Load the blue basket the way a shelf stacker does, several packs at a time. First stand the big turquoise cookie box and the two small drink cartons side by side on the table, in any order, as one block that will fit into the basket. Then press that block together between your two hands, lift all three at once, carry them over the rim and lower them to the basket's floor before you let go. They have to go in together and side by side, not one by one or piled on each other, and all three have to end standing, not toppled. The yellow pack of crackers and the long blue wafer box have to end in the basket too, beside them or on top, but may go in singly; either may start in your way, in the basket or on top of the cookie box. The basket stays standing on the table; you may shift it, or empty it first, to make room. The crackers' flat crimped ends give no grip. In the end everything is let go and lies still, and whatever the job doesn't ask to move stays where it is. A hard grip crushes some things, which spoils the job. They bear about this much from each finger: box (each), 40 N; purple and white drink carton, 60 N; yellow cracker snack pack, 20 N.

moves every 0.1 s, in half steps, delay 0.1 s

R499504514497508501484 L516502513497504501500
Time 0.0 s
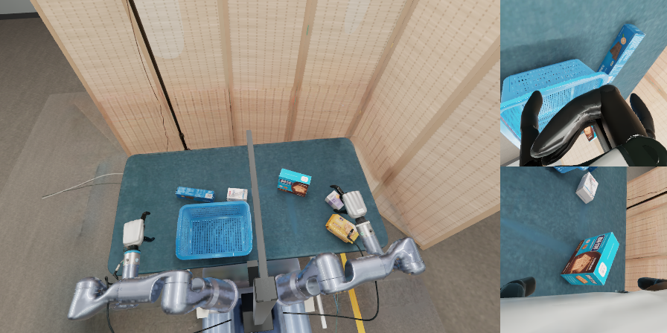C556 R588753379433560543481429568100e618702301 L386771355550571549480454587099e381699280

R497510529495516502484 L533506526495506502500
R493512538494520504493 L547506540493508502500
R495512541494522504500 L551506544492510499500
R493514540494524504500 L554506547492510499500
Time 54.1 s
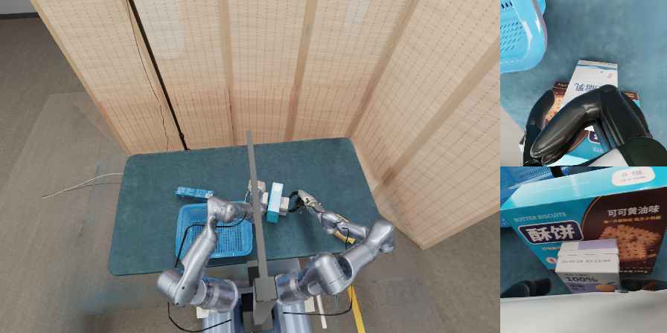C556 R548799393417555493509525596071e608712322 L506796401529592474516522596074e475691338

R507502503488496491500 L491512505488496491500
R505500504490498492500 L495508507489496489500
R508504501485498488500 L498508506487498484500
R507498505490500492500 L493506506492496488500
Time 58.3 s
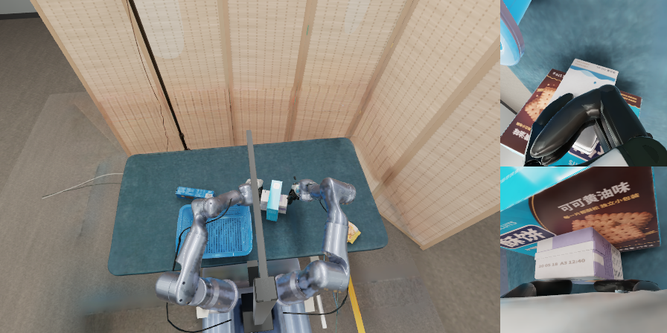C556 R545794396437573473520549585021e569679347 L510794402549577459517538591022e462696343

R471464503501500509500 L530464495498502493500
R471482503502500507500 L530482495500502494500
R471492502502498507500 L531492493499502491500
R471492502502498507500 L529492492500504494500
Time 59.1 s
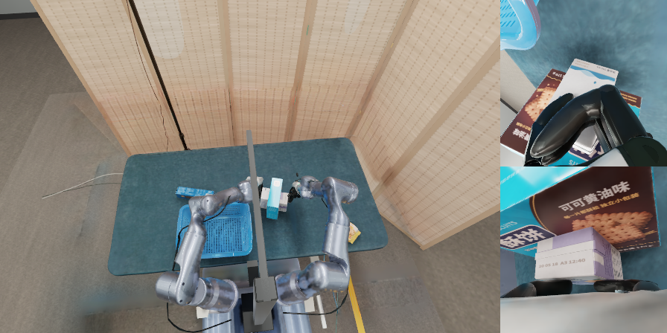C556 R545791396436572473520549585021e569676346 L510791403549577459517538591022e461693344

R471492503502498507500 L530492495499502491500
R471480503502498507500 L530480495501502492500
R471468503502498507500 L531468493501502492500
R468448505501498509500 L532446495500502494500
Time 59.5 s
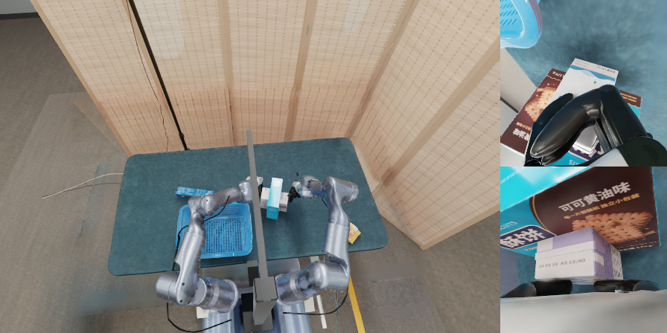C556 R545789396437573473520549585021e569674345 L510789402549577459517538591022e460691344

R468434505501498509500 L532432495498502493500
R461426506503500510500 L530424495499502491500
R456426502503500508500 L526426489501502492500
R442434494503498508500 L513434479501500492500
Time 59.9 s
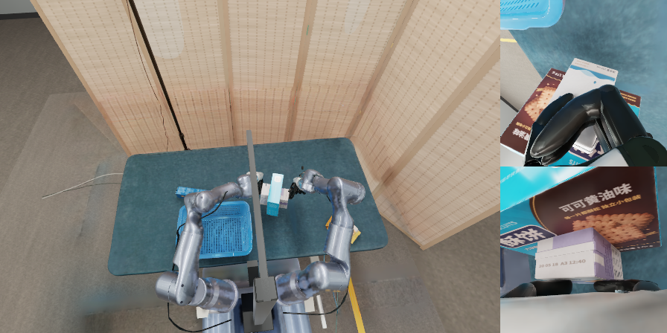C556 R544777395437573472520550584021e570667341 L509777402549577459516538591022e456684343

R429440489503496510500 L500442474499500491500
R416456484503494510500 L487458469498500493500
R408466483503492510500 L479470466499498491500
R406478478503490508500e476494501 L476482463501500492500
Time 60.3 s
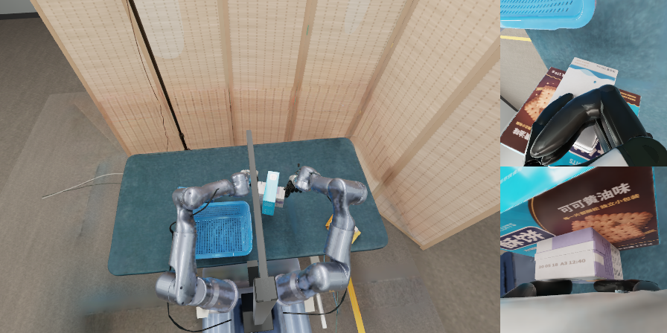C556 R536770392438573471519550584021e568663339 L501770397550577461512539591022e449674341

R404484477503492510500e475498503 L476488463501502492500
R405490473502490507500 L477490461499504491500
R405490473502490507500 L476490463499502491500
R405490473501488509500 L478492463499502491500
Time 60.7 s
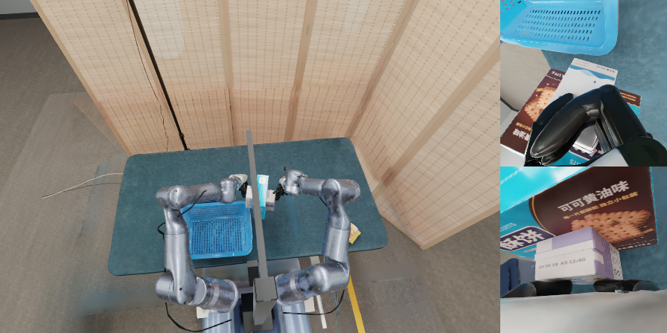C556 R524769387438573471518549585021e562662339 L488769391551577463509538592022e440668338

R406490471501490509500 L479492461499502491500
R407490470501492509500 L479492461499502491500
R405490469502490507500 L479492461499504491500
R405490469501490509500 L479492461499502491500
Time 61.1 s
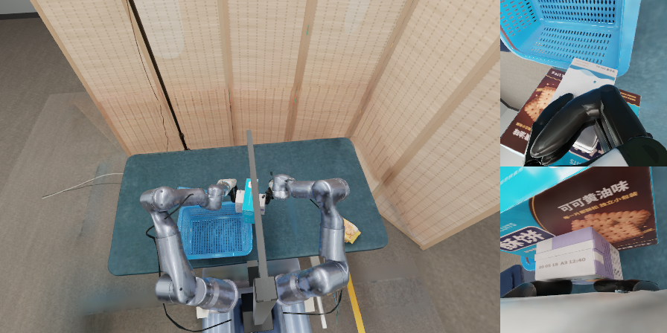C556 R512770382439573469515549586021e555662340 L476769385552577464507538592022e431664334

R405490469501490509500e468508505 L479492461499502491500
R407490470501490509500e468510505 L478490463501502492500
R407488470501490509500 L478490463501502492500
R407488468501492509500 L480490464499504491500
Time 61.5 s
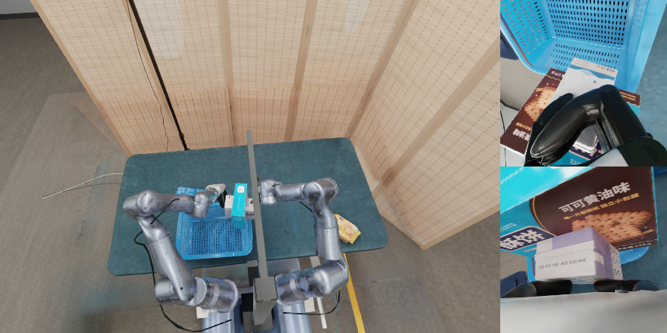C556 R500770377441573466512549586021e547663340 L464769379554578467504537593022e421662329

R407488468501492509500 L480492464499502491500
R407490468501490509500 L481492462499502491500
R406490465501492509500 L479492461499502491500
R406488465501492509500 L478494463499502491500
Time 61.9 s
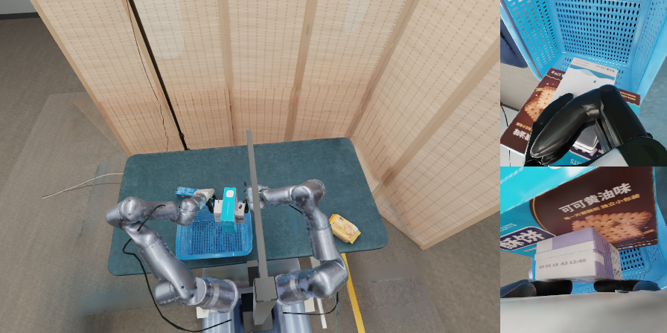C556 R488770372442573465509549587021e539665339 L452769373554578469500537593022e413660322

R409488464498492510500e464518499 L481494462499504491500
R432490475498494510500e481514503 L503494475499506491500
R437490479499494508500 L509494478497504490500
R435488479501494509500 L508494475498504488500
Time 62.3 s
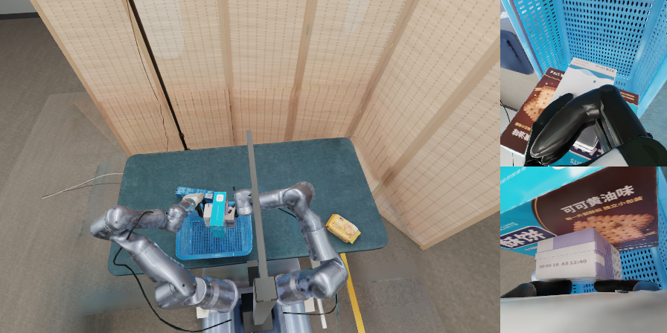C556 R480770368443573464508549587021e533667339 L444769369555578470499537593022e407659316

R434488476500494511500 L508496475499504491500
R442488479498494510500 L513496477499506491500
R445488482499494508500 L516494481499506491500
R445488482501494509500 L518496481497506490500
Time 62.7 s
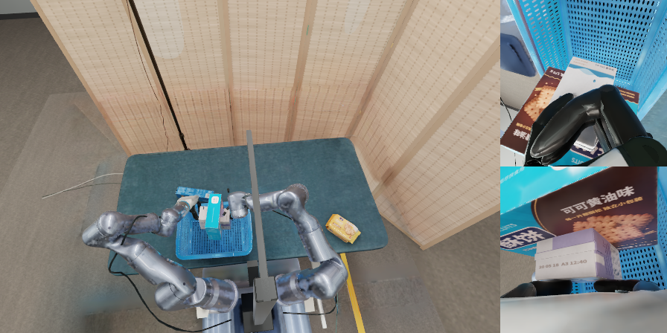C556 R474770365443573462506549587021e529669338 L438769366556578471497536593022e404658312

R455488484500496511500 L526496484497506490500
R456488485498496510500 L527496485497506490500
R454488486498496510500 L526496484497506490500
R452488485500496511500 L524498484497506490500
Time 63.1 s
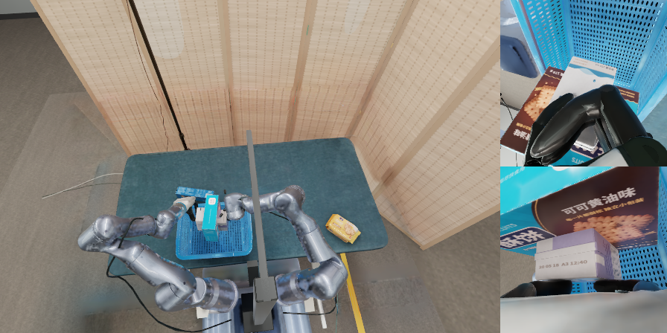C556 R471770364443573462505549587021e527669337 L436768364556578471497537593022e403658309

R458488488501496509500 L529498486497506490500
R459486488499496508500 L531496487497506490500
R459486488498496510500 L531496487499506491500
R461488489500496511500 L533498487499508491500
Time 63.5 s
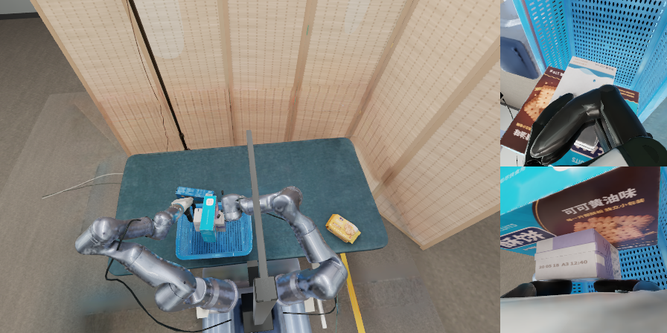C556 R469770363444573462505549587021e525670336 L434768363556578472496536593022e403658308

R463488490500496511500 L536498491497508492500
R465488490500496511500 L538496491497506492500
R467488491498496510500 L538496491497506490500
R467488491498496510500 L538498491497506490500
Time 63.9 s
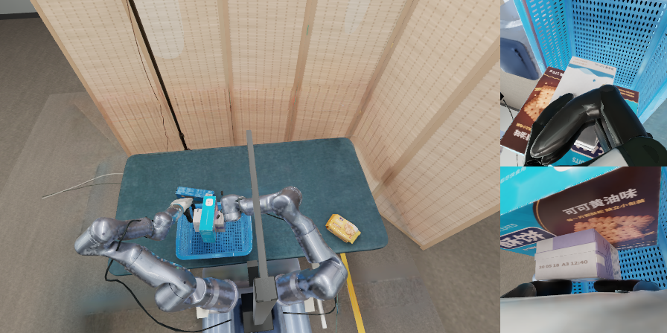C556 R469770363444573462504549587021e525670336 L434768363556578472496537593022e403658307

R466486493498498510500 L538498491497508490500
R466488493500498511500 L537498493497508490500
R466488493500498511500 L538498491497508490500
R467488491500496511500 L539498489497506490500
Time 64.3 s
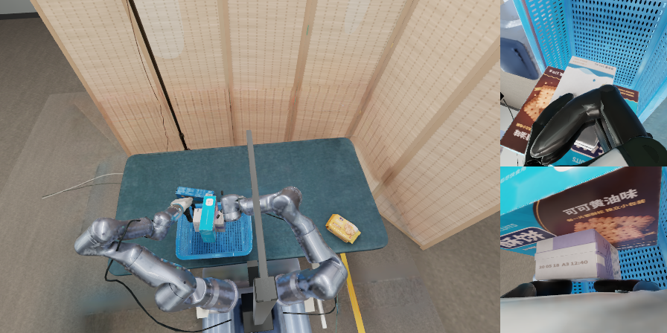C556 R469770363443573462505549587021e525670336 L434768363556578472496536593022e402657307

R465488490498496510500 L539498489497506490500
R464486492498496510500 L538498491497506490500
R464486492500496511500 L536498491499506491500
R466486493500498511500 L538498491499506491500
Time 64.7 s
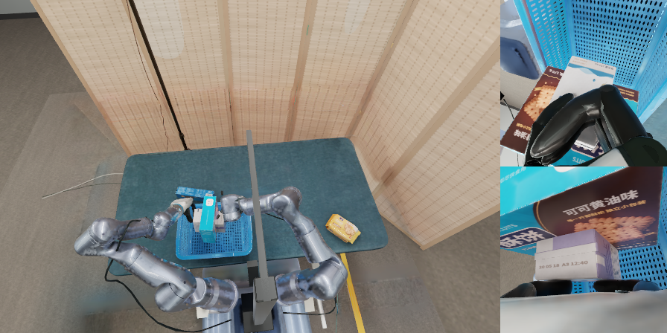C556 R469770363444573462505549587021e525670336 L434768363556578472496536593022e402658307

R466486493500496511500 L538498491497508492500
R466486493500496511500 L537498493497508492500
R466486493500496511500 L538498491497506490500
R464486492500498511500 L536498491497506490500
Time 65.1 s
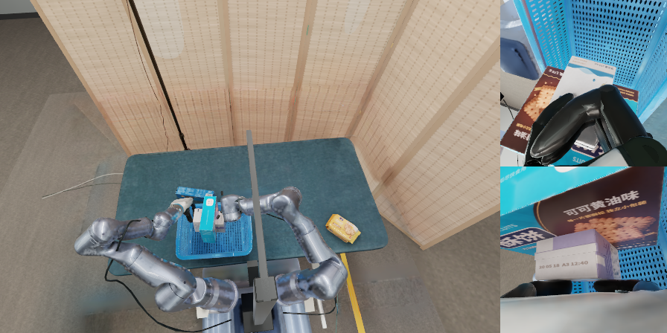C556 R469770363444573462505549587021e525670336 L434768363556578472496536593022e402658307

R464486492500498511500 L536498491497506490500
R466486493498496510500 L538498491497508490500
R466486493498496510500 L538498491497508490500
R466486493500498511500 L538498491497506492500
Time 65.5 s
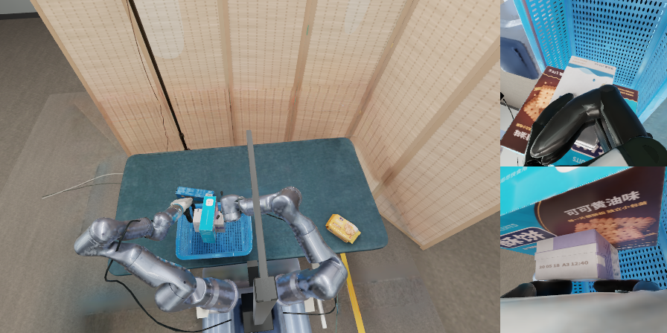C556 R469770363444573461504549587021e525670336 L434768363556578472497536593022e402658307

R466488493500498511500 L538498491497506492500
R466486493500496511500 L538498491499508491500
R466486493500496511500 L538498491499508491500
R466486493500496511500 L536498491497506490500
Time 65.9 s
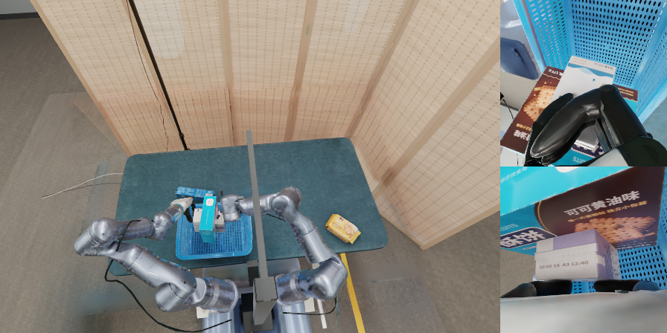C556 R469770362444573462505549587021e525670336 L434768363556578472497536593022e402657307

R465486495500496511500 L536498491497506492500
R465486495500496511500 L538498491497506492500
R465486495500496511500 L537498493497506490500
R465486495500496511500 L535498492497506490500
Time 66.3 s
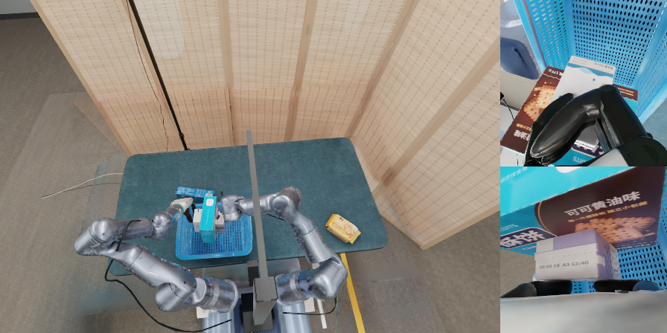C556 R469770362444574462505549587021e525670336 L434768363556578472496537593022e403657307

R466486493500496511500 L536498491497508490500
R466486493498498510500 L538498491497508490500
R466486493498498510500 L538498491498506493500
R465486495500498511500 L537498493498506493500
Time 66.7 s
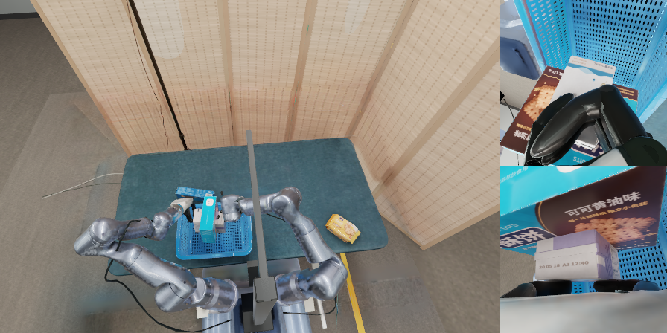C556 R469770363444573462505549587021e525670336 L434768363556578472496537593022e402657307

R466486493500496511500 L538498491497506490500
R466488493500496511500 L538498491497508490500
R466488493500496511500 L538498491497508490500
R466486493500496511500 L537498493497506490500
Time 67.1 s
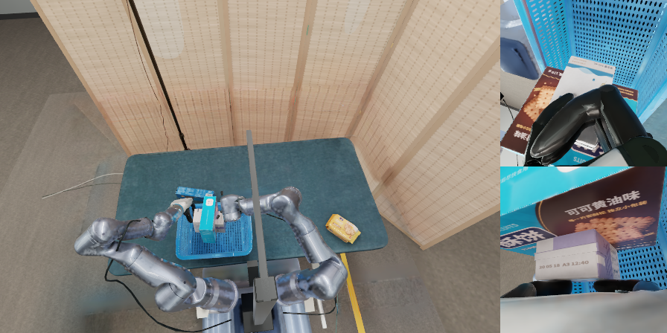C556 R469770363444573462505549587021e525670336 L434768363556578472496536593022e402658307

R466486493500496511500 L538498491497506490500
R465496490500496511500 L537508489497506490500
R466508489498496510500 L537518487497508490500
R467528487498496510500 L536540484497508492500
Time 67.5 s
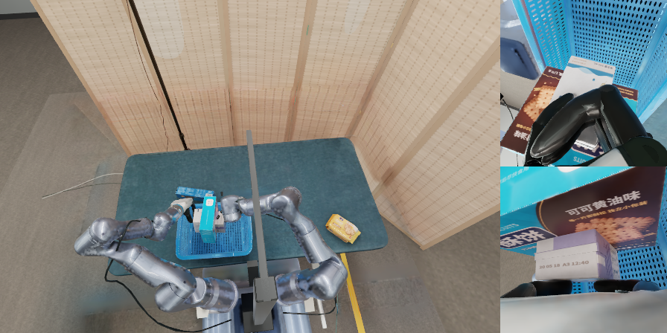C556 R469772362444573462505549587021e524671336 L434770363556578471497537593022e401661309

R467544487500498511500 L538554485498506493500
R468556489500496511500 L537566487497506490500
R468562489498494510500 L539570489497506490500
R467534491498496510500 L538542491497506490500
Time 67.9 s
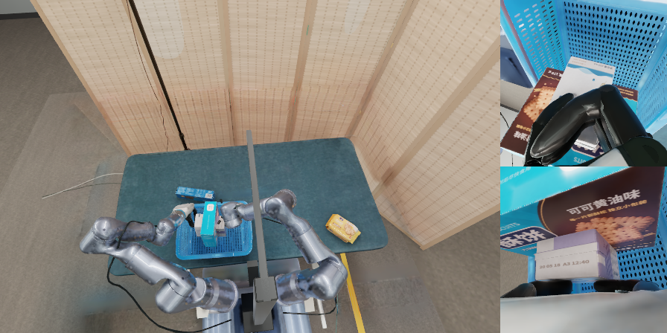C556 R469784361443573462505549587021e521677337 L434783362556578471497537593022e396672313

R466532493499496508500 L537540493499506491500
R465544497500496511500e489546511 L536554497499506491500
R467552491498496510500e491550512 L538560491497506490500
R467544491498496510500 L538550491497506490500
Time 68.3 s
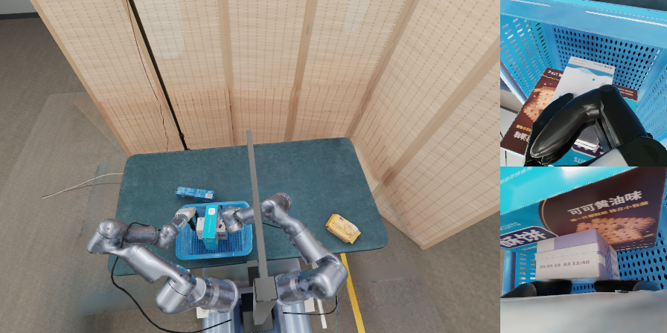C556 R469794361444573462505549587021e518685338 L434793362556578471497537593022e394683316

R464530492498498510500 L535538492499506491500
R467522491498496510500 L538530491499506491500
R468512494498496510500 L538520491497506490500
R468506494498496510500 L540514492497506490500
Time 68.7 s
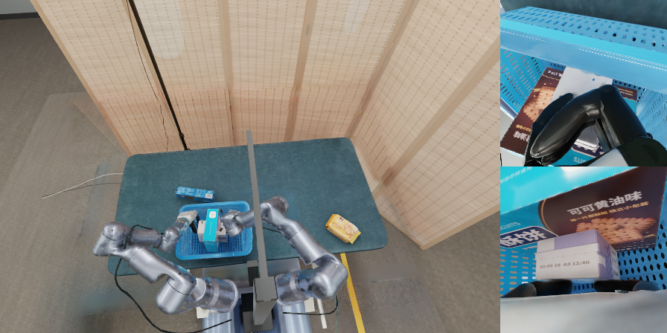C556 R469801361443573462504549587021e517690339 L433800362556578471497537593022e392690317

R483498493498498510500 L526506493497506490500
R498496493499498508500 L512502492497506490500
R509494493498496506500 L504498491497506490500
R512494498 L493498497500504496500
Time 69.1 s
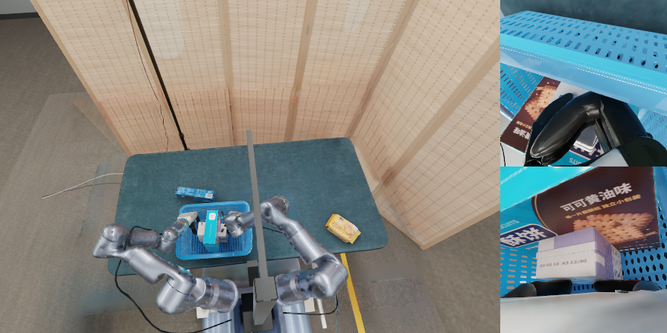C556 R470801360442571461502550587021e518690340 L433801361558575469500538593022e391691315

R510494502 L491498501
R510498502 L491498501
R506484502e514492508 L495484502
R504472501e517484507 L497472503
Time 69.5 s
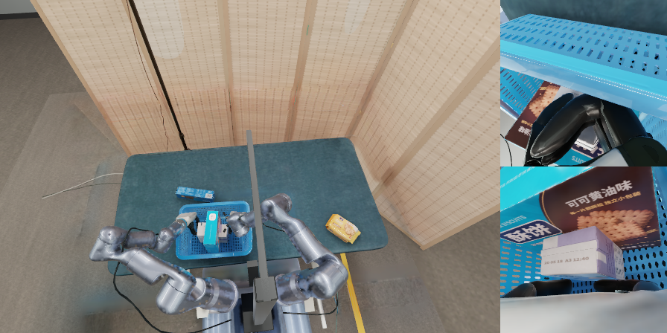C556 R471800360441570460501550587021e520687341 L432800360558575468501538592022e391688313

R501450503 L500452504
R502436501 L503438503
R499456504 L501458503
R497484501 L500486500
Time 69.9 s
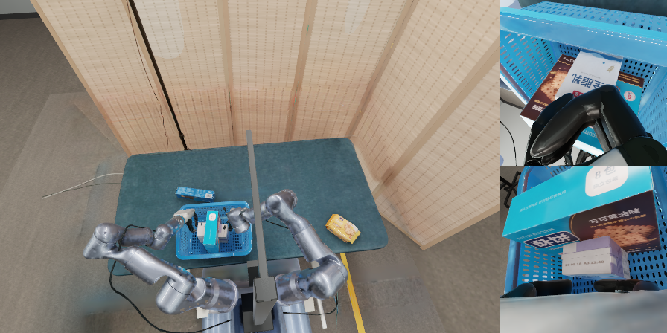C556 R471790361441570461500549587021e523682341 L431790361558575469501537593022e392681312

hold
hold
hold
hold
R503480499500500500540 L499490502500500500540
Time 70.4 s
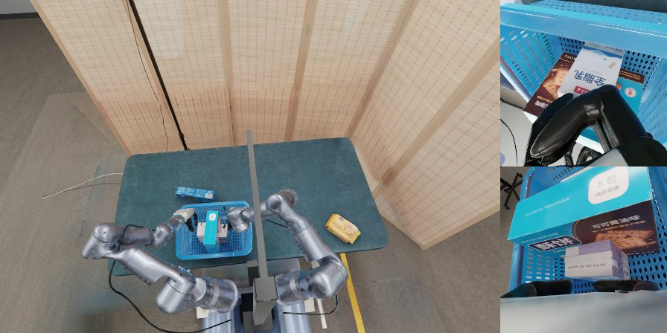C556 R471790360441570460501550587021e524680341 L432790361558575469501538593022e392678312

R506458500500500500540 L499480502500500500540
R515440506500502500540 L499476504500500500539
R528434507500502500540 L499476502500500500523
R521456506500502500534 L499484502500500500512
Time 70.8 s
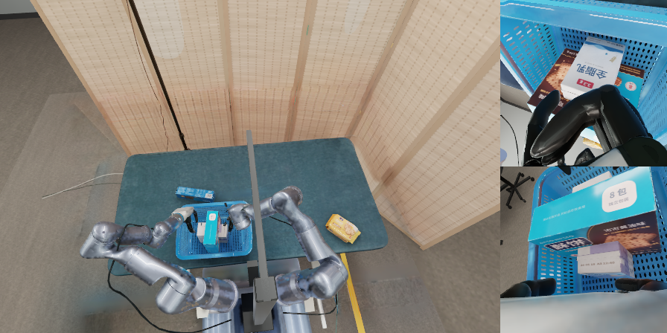C556 R474780360441570460501550587077e528674340 L431786361558575469501537593069e394675312

R533472509501504498517 L501484509501502503500
R551478507500504496507 L500480515503502503500
R565482515500506496500 L501474520504504506500
R567492516500506496500e553490512 L499474519504504506500
